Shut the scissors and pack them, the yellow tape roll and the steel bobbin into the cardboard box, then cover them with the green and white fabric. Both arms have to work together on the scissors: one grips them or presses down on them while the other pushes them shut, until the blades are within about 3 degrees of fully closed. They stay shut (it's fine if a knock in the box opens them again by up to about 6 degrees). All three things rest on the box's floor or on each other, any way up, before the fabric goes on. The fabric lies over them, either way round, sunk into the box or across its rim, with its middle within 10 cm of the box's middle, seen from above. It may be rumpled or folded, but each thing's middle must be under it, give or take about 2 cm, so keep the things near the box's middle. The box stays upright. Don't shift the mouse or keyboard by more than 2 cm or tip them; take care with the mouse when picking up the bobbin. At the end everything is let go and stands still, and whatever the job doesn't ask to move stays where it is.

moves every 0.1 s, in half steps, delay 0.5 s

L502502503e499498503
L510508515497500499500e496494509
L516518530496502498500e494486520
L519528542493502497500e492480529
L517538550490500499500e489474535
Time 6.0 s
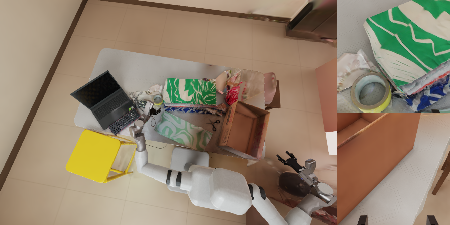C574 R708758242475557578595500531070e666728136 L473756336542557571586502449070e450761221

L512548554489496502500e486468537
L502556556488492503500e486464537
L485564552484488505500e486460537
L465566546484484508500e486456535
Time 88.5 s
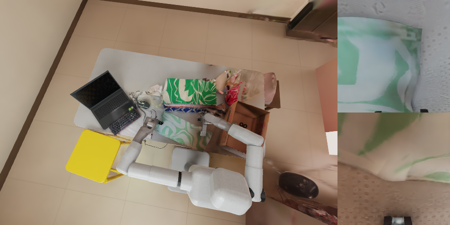C574 R574809317503599516401500517014e630711261 L477798313521594528410507542045e434714225

R501480497
R500468500
R499462506
R499472506
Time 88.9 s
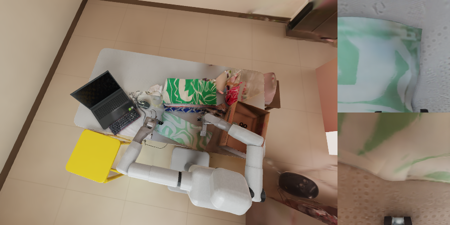C574 R574809317502599516401500517014e631711261 L477798313521594528410507542045e434714225

R499484506
R498492504
R498492504
R498492504
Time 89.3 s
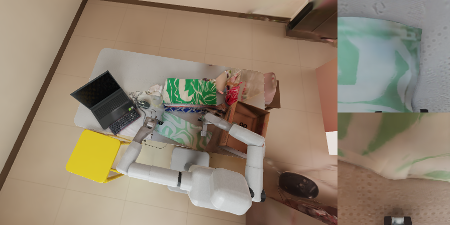C574 R575805316503599515401500517014e631710260 L477798313521594528410507542045e434714225

R498494504
R499496503
hold
hold
hold
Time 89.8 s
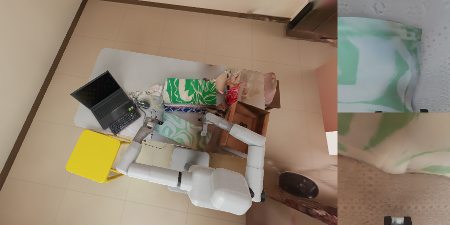C574 R574804316502599515401500517014e632709260 L477798313521594528410507542045e434714225

hold
R519484512502500499490e508490497
R565442537504502495490e529462489
R627384564508504495490e558426476
R677326580513508494490e582396454
R703282572517508497490e593384430
R702260544520506502490e594386409
R686262511520506506490e590400395
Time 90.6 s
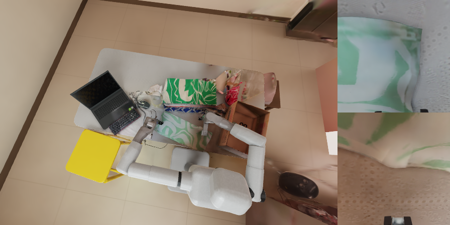C574 R582796321504599516401501516014e637702257 L477798313521594528410507542045e434714225

R657288487520504509490e575422394
R616336475518500510490e557448410
R573398478513500506490e536470440
R530458488e515488474
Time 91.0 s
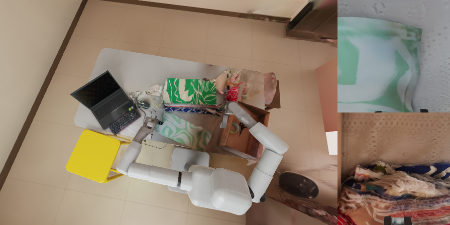C574 R620755331505597525402500519014e652685245 L477798313521594528410507542045e434714225

R504494495
R499504498
hold
hold
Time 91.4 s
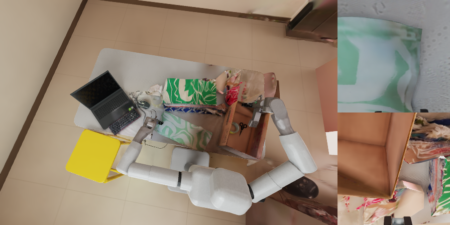C574 R640727327500594535402493519014e662674232 L477798313521594528410507542045e434714225

hold
hold
R506536501495506503490e501508509
R524624501482520509490e504534526
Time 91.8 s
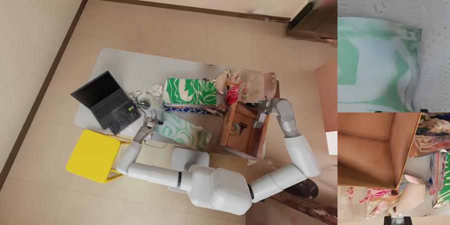C574 R640726327500594535402493518014e664675230 L477798313521594528410507542045e434714225

R551734492469534510490e510566546
R574810463462542507490e514592553
R549706462473526503490e510564531
R551696442476524499490e509564525
R555702440483526499490e508568524
R557688425478520495490e507564519
R526584458489508497490e503530508
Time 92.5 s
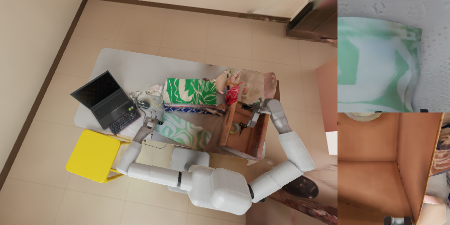C574 R648763326499598521409490540014e665683235 L477798313521594528410507542045e434714225

R502518492
hold
hold
hold
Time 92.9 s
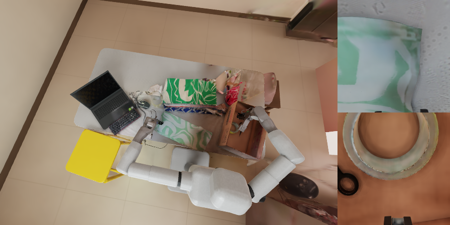C574 R659801314502600507416498555014e666694240 L477798313521594528410507542045e434714225

R500508500
R500516500
R501522497
R501520497e517536494
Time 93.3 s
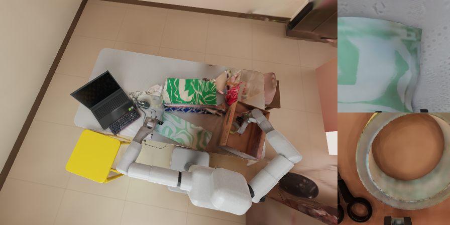C574 R659802314502600507417498555014e667697241 L477798313521594528410507542045e434714225

R501514497e522540491
R494514499
R496514500
R498510501
R498504501500500500514e510524494
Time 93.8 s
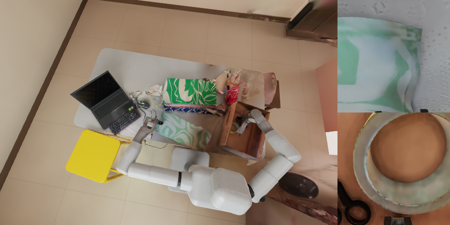C574 R660805314504600507416499555014e668700241 L477798313521594528410507542045e434714225

R498502501500500500513e512522493
R496504498499502503511
R499504498
hold
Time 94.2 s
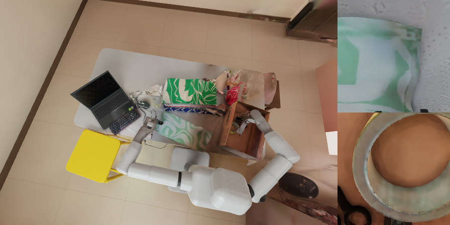C574 R659807313503600507417499555014e670703240 L477798313521594528410507542045e434714225

hold
hold
R499488498
R500476500
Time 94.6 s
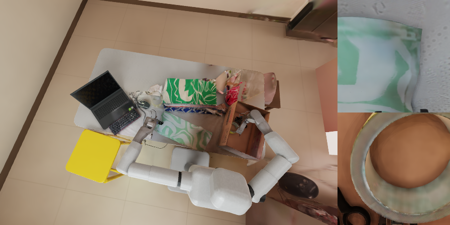C574 R659807314503600507417499555025e670706239 L477798313521594528410507542045e434714225

R499466503
R500468504
R499482503e509504492
R499492503e507510493
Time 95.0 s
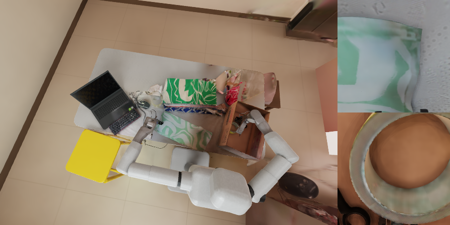C574 R659807313503600506417499555025e671705239 L477798313521594528410507542045e434714225

hold
hold
hold
hold
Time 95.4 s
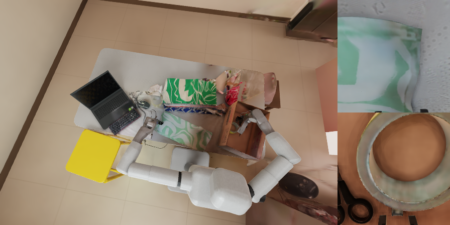C574 R659802314503600506417499555025e671704238 L477798313521594528410507542045e434714225

L496528512
L491554524
L489550516
L493534504
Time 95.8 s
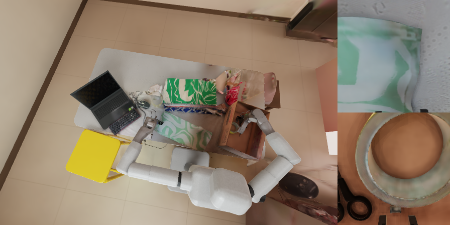C574 R659802314503600506417499556025e672705238 L477798313521594528410507542045e434714226

L499524498
L498520497
L499514498
L500508500500500500491
L499506498500500500491
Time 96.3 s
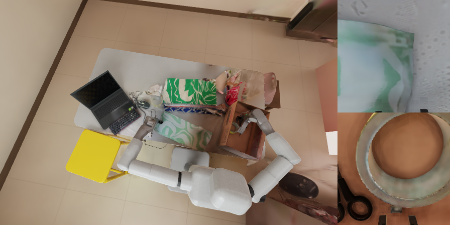C574 R659802314503600506417499556025e672705238 L476805317521594528410507542045e435713230

L498506497500500500485
L500508496500500500489
L500508496500500500484
L497508495498500501489
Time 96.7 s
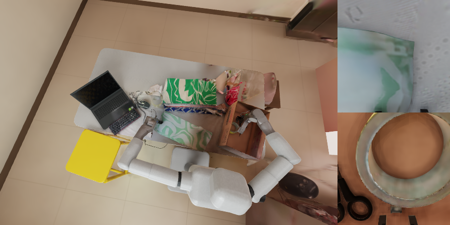C574 R659802314503600506417499556025e672705238 L476807317521594528410507542043e436713231

L497510495498500501485
L498510497498500501490
L498508497500500500484
L498506497500500500488
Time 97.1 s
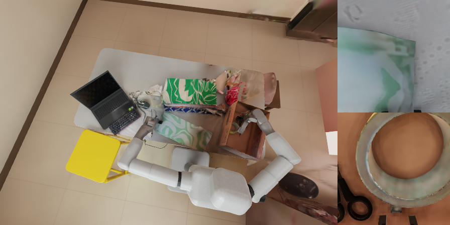C574 R659802314503600506417499556025e672705238 L476808317521593529410507542022e436713232

L497506495498500501492
L497506495498500501492
L499504494498500501492
L498504497
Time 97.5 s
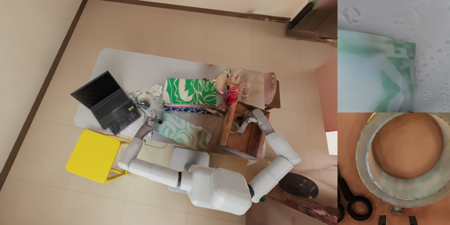C574 R659802314503600506417499556025e672705238 L476809318521593529410507542009e436713232

L498504497
L498464497499500498492
L496422498500502496492
L496392512506504482492
L494384520507506474492
L487388520506506472492
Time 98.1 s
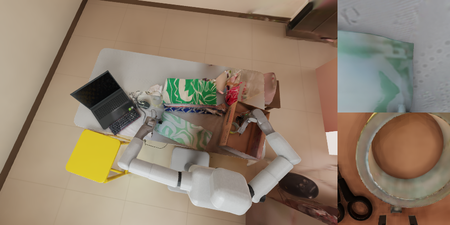C574 R659802314503600506417499556025e672705238 L476808317521594528410507543008e435713230

L488388522506506472492
L484388519505506474492
L483388518505508474492
L486388518506508472492
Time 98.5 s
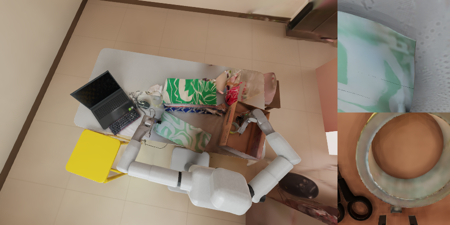C574 R659802314503600506417499556025e672705238 L475793315531592526413517546008e434714226

L487390520506506472492
L491430515505502485492
L495472510
L500492504
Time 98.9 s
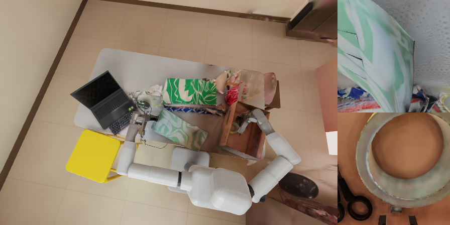C574 R659802314503600506417499556025e672705238 L473770317552582523422535552008e434713225

L500492504
L500492504
L502492503
L502494503
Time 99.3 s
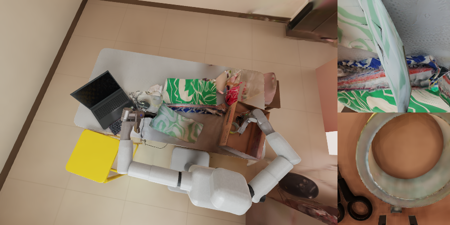C574 R659802314503600506417499556025e672705238 L471760319560577524426541554008e434712227

L501496502
hold
hold
hold
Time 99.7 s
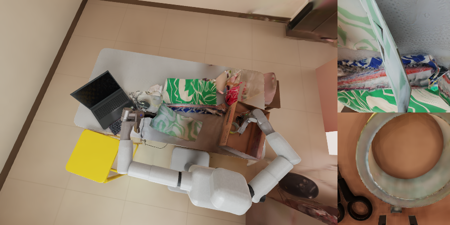C574 R659802314503600506417499556025e672705238 L471759319560576524426541554008e434712227

hold
R495484508503498498500e501492497
R486440527513496494500e504472491
R471378551527494490500e505444478
R456322565539492487500e507422465
R444284558547490485500e506410454
R441268541552490482500e505408443
R442272520552490482500e502416435
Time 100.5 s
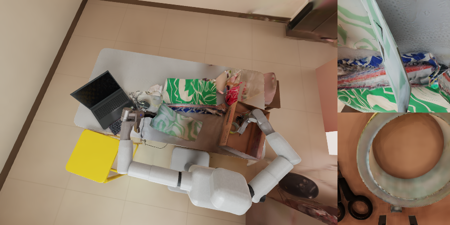C574 R658795316506599512416499554025e672700235 L471759319560576524426540554008e434712227

R445296499546492483500e501430438
R457338487538494486500e499448446
R471398487525496491500e500468462
R489456493510498496500e499486484
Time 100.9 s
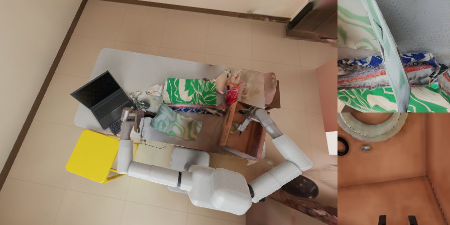C574 R649761326514591538413493549025e673688229 L471759319560576524426540554008e434712227

R499488498
hold
hold
hold
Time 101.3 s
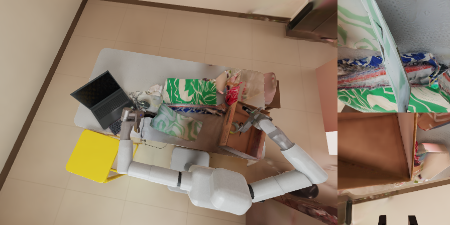C574 R640729325520577561410490543025e673678220 L471759319560576524426540554008e434712227

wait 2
R487510501e495500508
R455542504496498500500e483500529
R411592501488494500500e464504560
R372638490484492501500e446514588
R342672469478490502500e431530604
R318696439473486503500e417548613
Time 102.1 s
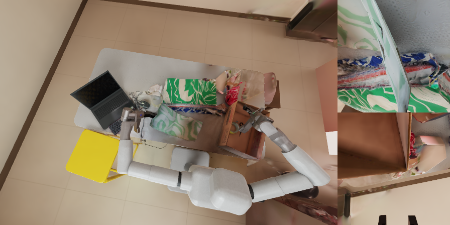C574 R639729325521576561411489544025e671677222 L471759319560576524426540554008e434712227

R311702408473486505500e406564610
R313694378472486508500e403576598
R331668360473486510500e406582580
R356636359478486509500e415578560
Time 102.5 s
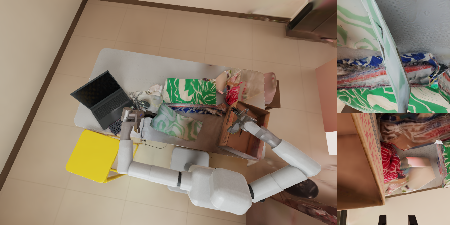C574 R613755322518582554409492541025e661681236 L471759319560576524426540554008e434712227

R390598380481490507500e431564541
R431560420486494504500e455544523
R471524464494498501500e480520510
R493508488
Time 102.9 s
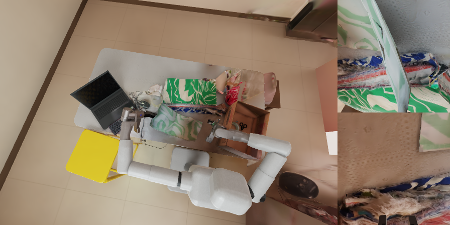C574 R579789300509591541407493535025e645692252 L471759319560576524426540554008e434712227

R498502497
R498502497
R498502497
R498502497
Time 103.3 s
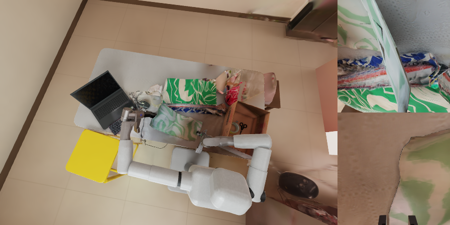C574 R567799287505594535406493533025e636700258 L471759319560576524426540554008e434712227

hold
hold
hold
R501508509500498500520
R502516518500498500520
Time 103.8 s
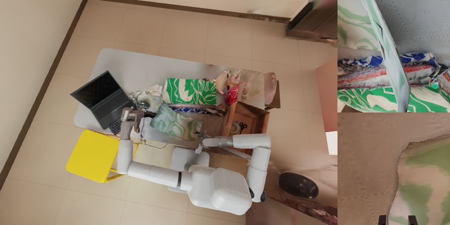C574 R567800287505594535406493533025e636701258 L471759319560576524426540554008e434712227

R503520524500500500513
R503522524
R502520522
R503518520500498500500
R502520511
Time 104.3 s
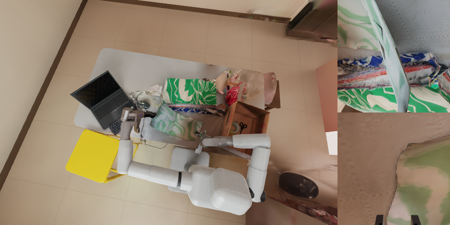C574 R567801289505594534405493532044e635702259 L471759319560576524426540554008e434712227

R502522503
R502516499
R503510501
R502508503
